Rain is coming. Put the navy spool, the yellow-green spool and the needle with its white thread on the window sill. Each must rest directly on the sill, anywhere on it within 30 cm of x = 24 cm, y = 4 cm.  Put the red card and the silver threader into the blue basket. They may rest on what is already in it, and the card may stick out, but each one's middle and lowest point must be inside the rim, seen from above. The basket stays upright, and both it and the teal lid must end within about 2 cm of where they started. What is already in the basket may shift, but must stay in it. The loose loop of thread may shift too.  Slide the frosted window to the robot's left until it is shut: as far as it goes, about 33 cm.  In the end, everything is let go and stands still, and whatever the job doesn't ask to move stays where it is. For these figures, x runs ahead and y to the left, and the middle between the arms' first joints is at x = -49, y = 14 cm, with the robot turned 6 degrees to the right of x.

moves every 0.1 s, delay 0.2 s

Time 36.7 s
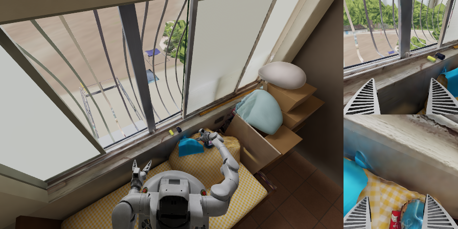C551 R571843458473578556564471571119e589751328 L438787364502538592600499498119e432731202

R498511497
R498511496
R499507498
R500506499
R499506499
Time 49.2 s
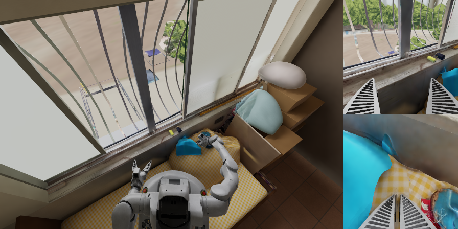C551 R566854442465585541560487579009e589752327 L438787364502538592600499498119e432731202

R500502500
R501502500
R501502500
R501502500
R501502500
R501502500
R501502500
R501502500
R501502500
R501502500
R501502500
R501502500
R501502499
R501502500
R501502500
R501502499500500500495
R501502499500500500495
R502502500500500499495
R504502501
R504498501
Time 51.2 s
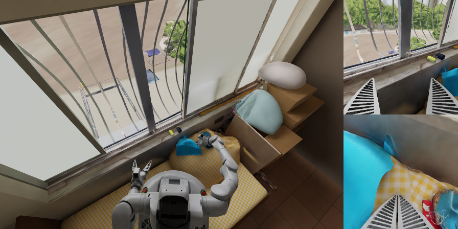C551 R565854442464584540560487579000e589753327 L438787364502538592600499498119e432731202

R504494502
R505487503500501500506
R505481505
R507472509
R508466513
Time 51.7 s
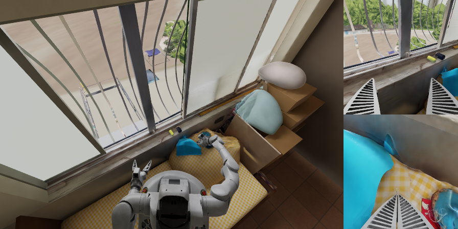C551 R566853441465585540559487580000e590752326 L438787364502538592600499498119e432731202

R513462516
R515461516
R511472513
R505485509
R501492505
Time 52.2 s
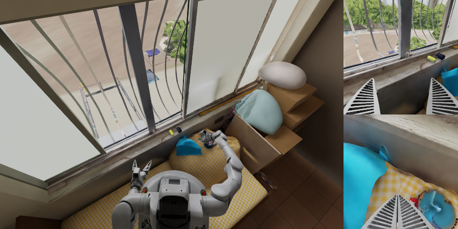C551 R570841444465585539559488580000e595747328 L438787364502538592600499498119e432731202

R501493505
R501493505
R501493505
R501495503
R500497502
R500498501
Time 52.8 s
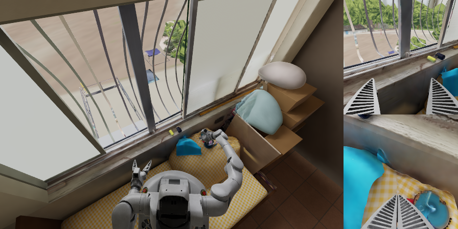C551 R571837446465585540560487579000e595746328 L438787364502538592600499498119e432731202

hold
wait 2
R496476500500503501500
R493451500500507502500
R492444500500508502500
R491448498500508502500
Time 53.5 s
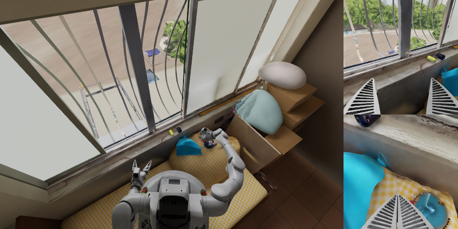C551 R570833446465584541561488578000e597745328 L438787364502538592600499498119e432731202

R479461497500507502500
R470472496500507502500
R464487494500505502500
R463500492499504501500e483516503
R463505491499504501500e480518503
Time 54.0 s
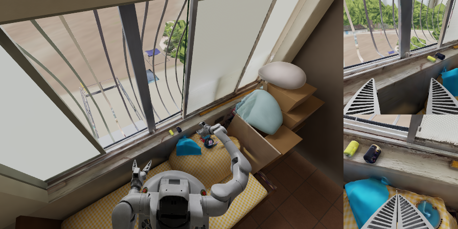C551 R561808447467582547572491568000e603739327 L438787364502538592600499498119e432731202

R460509490499503501500
R460509490498503502500
R460507492499503502500
R471507493
R469507492499502501500
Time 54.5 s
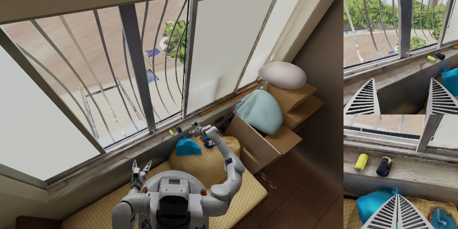C551 R543807445468581549578492563000e594746329 L438787364502538592600499498119e432731202

R467505494499504501500
R458507491499503502500e474511503
R468507492e485506502
R473506494499502501500
R468505495499503501500
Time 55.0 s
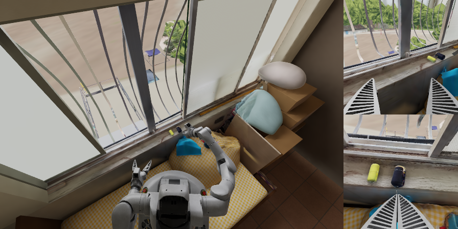C551 R526807443469580551581495558000e581752331 L438787364502538592600499498119e432731202

R459506492499503502500
R469506492
R469507492499502501500e483504500
R467505494499504501500e480503500
R462502497501504502500
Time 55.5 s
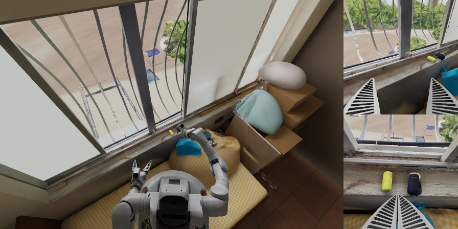C551 R512808443469579553584496555000e570756332 L438787364502538592600499498119e432731202

R470500498501503502500
R469504495500503502500
R465506495499504502500e479501499
R459507493499504503500e479500499
R477502500
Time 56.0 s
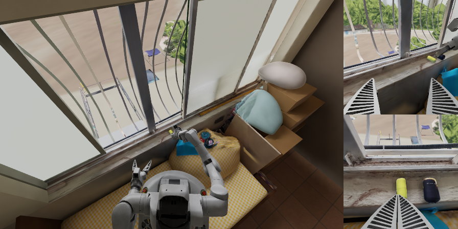C551 R498808442472579555587497549000e559758332 L438787364502538592600499498119e432731202

R479507499
R479514498
R479513498e496499501
R484512499e501498502
R493511503
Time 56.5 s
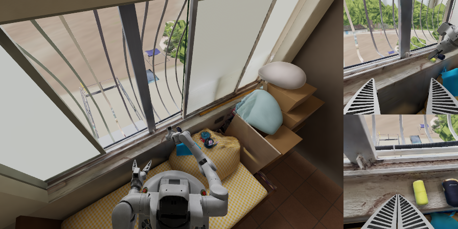C551 R483814439471579555589500546000e552758332 L438787364502538592600499498119e432731202

R495511502
R494510500
R494508500
R495508499
R497506499e504499502
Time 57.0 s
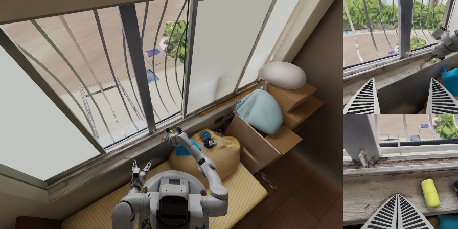C551 R480818439472578555589500546000e552758332 L438787364502538592600499498119e432731202

R498506500e505499502
R502504504
R500506502
R499506501
R500504500500501500520
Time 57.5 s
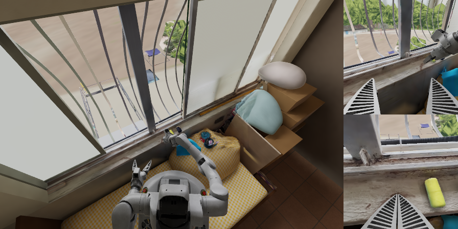C551 R478821439471578555589500546000e552757332 L438787364502538592600499498119e432731202

R500503500501501500520
R499502500501500500513
R500503500
R500503499
hold
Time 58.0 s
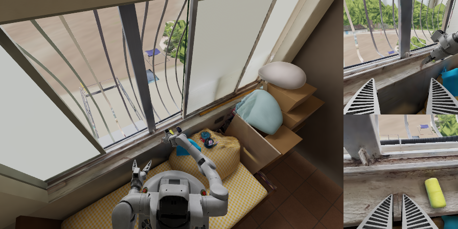C551 R478821439471578556589500546019e552758332 L438787364502538592600499498119e432731202

hold
hold
hold
hold
hold
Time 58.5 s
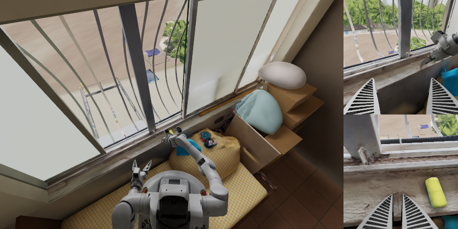C551 R478822439472578556589500546019e553759331 L438787364502538592600499498119e432731202

R503485497
R505469494
R514483488503507501496
R522506481506513502500
R522524473506514503492
R524526475506513503495
R519522480504510503500
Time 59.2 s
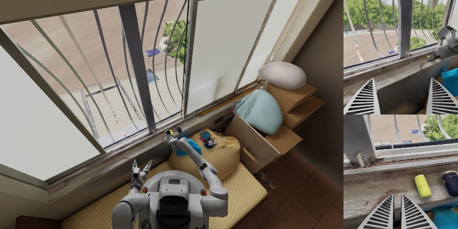C551 R483815436477574563593498537015e554764325 L438787364502538592600499498119e432731202

R518525480504510503500e499523454
R520525482506513502500e493522448
R512525479503510503500
R510528484502507503500
R514531490503507502500e494509467
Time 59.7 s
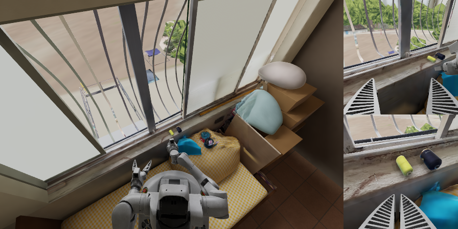C551 R495826426491565576599498514009e556778301 L438787364502538592600499498119e432731202

R509524492501504501500e489506474
R503527493
R505531499
R507535501
R504531501e492501494
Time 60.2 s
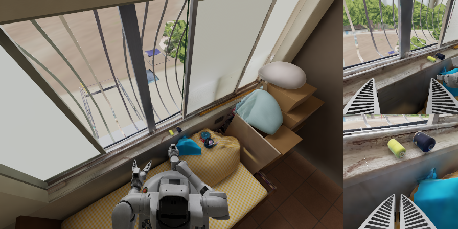C551 R499838423495562578600500507009e554781290 L438787364502538592600499498119e432731202

R503524502e489500495
R501515500
R502512502
R503511504
R502511504
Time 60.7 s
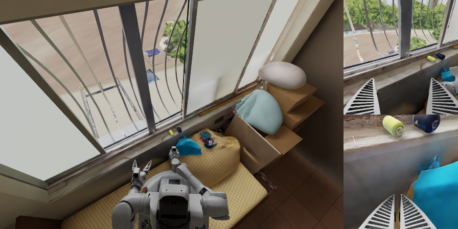C551 R501850423495562578600499508009e552781288 L438787364502538592600499498119e432731202

R500507504
R499505504
R499504503
R499503503
R499503504
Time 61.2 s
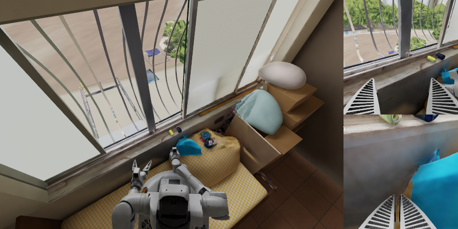C551 R502856423495563578600499507009e551781288 L438787364502538592600499498119e432731202

R499503504
R498501503
R498499503
R498498503
R498498503
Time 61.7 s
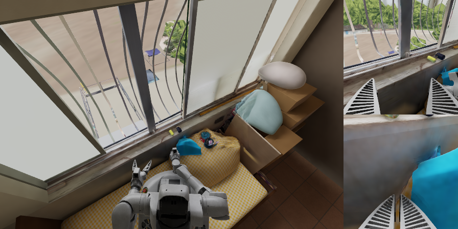C551 R502858423495563578600499507009e551781288 L438787364502538592600499498119e432731202

R498498503
R498497503
R499498502
hold
hold
hold
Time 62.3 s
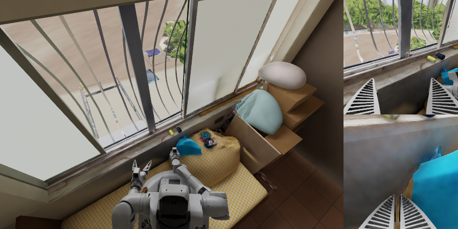C551 R502858424495562578600500507009e551781289 L438787364502538592600499498119e432731202

hold
R506499499
R510499498
R510502497
R510504495
R510503495
R511504496
R509505496
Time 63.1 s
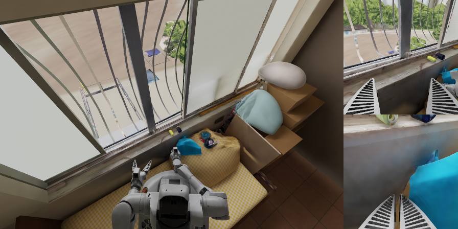C551 R504856424494561579600500508009e553781288 L438787364502538592600499498119e432731202

R509505496
R510504496
R511504496
R510504496
R508505496
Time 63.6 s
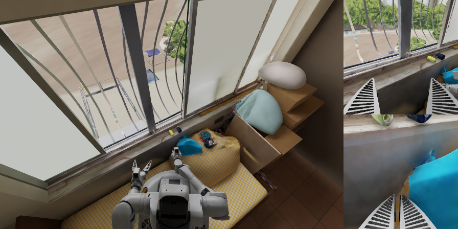C551 R506855424494561579600500508009e555782287 L438787364502538592600499498119e432731202

R506505496
R505505497
R505505497
R505505497
R505505497
R504504498
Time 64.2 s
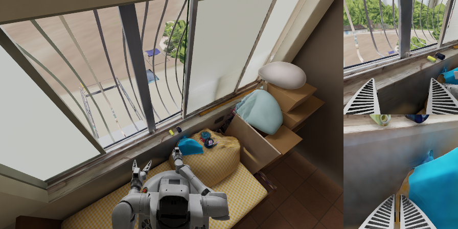C551 R507855423494561579600500508009e556782286 L438787364502538592600499498119e432731202

R503502499
R502501499
hold
hold
hold
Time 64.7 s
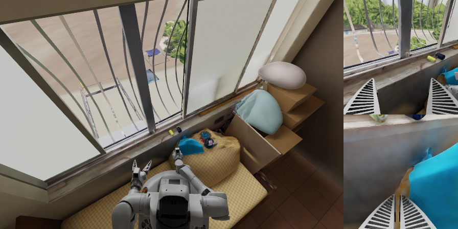C551 R509856423494562578600500507009e556782286 L438787364502538592600499498119e432731202

hold
R493490499
R487481498
R487461497499501501500
R492445497498502501500
R496440498499502501500e481499497
R499443497499502500500e473498496
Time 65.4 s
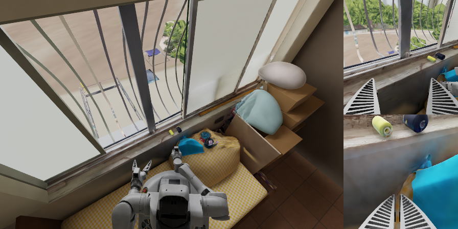C551 R507846422496564577600500505009e554782286 L438787364502538592600499498119e432731202

R508456497497503501500
R517463503497503502500
R526476507498503501500
R529484510498503500500e483496506
R532488511498503500500e481495507
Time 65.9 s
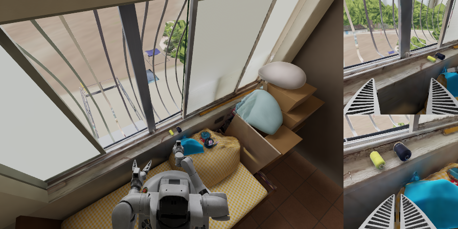C551 R513824422500567574600501499009e547781287 L438787364502538592600499498119e432731202

R525493507497503502507
R528494509497503501507
R530492512498503501500
R522493510
R522494509499502500507
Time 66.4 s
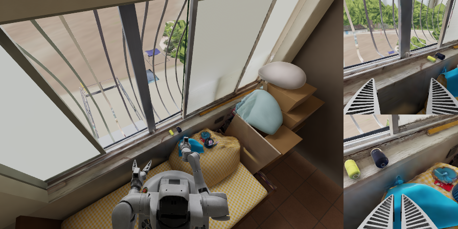C551 R529820425504570571600501493015e543779292 L438787364502538592600499498119e432731202

R528494511498503500507e498495516
R533492513498503500500
R520493510
R520494510499502501506
R528496511498503501506
